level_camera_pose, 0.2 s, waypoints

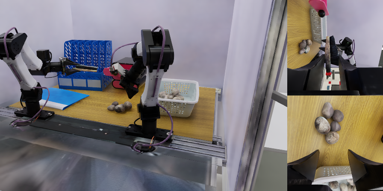R -73 378 1029, -53 80 28, -3 -35 94, 68. L -370 289 1177, 95 2 30, 2 -100 1, 32. Camera 493, 0 36 93, 100 0 0
R482595507447580528497465594068 L408572544595502530502400501032

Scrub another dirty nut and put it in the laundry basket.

R480595508446579530498464593069 L408572544595502530501400502000
